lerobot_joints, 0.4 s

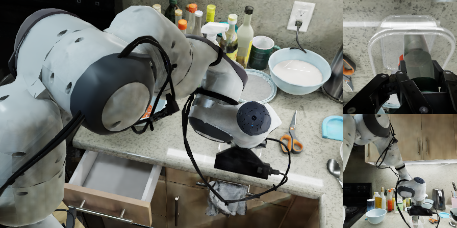R joints 0 16 -4 -131 71 160 -97, 593 -34 84, 42 27 -87, -51 86 2, 40. Camera -2 -335 899, 49 47 -74, 70 -72 0
{"j1.pos": 0.1, "j2.pos": 15.8, "j3.pos": -3.8, "j4.pos": -130.9, "j5.pos": 70.5, "j6.pos": 159.7, "j7.pos": -97.2, "grip.pos": 45}

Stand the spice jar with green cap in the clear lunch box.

{"j1.pos": -1.9, "j2.pos": 18.0, "j3.pos": -2.2, "j4.pos": -128.8, "j5.pos": 70.8, "j6.pos": 160.2, "j7.pos": -99.6, "grip.pos": 77}
